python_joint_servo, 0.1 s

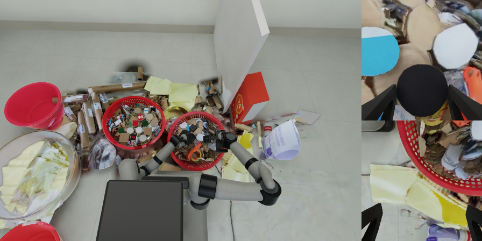R joints -80 94 -85 -129 2 24 -65, 295 -303 408, 1 0 -100, 100 1 1, 89. L joints 0 1 -44 -109 0 69 -2, 429 -142 228, 44 -45 -78, -72 -70 0, 53. Camera -131 -49 1504, 48 -1 -88, 0 -100 2
right.servo_j([-1.397, 1.633, -1.489, -2.259, 0.028, 0.417, -1.134])
right.gripper.move(0.089)
left.servo_j([-0.001, 0.016, -0.771, -1.895, -0.008, 1.199, -0.029])
left.gripper.move(0.053)

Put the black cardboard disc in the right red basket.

left.servo_j([0.006, 0.011, -0.776, -1.880, -0.012, 1.192, -0.024])
left.gripper.move(0.066)
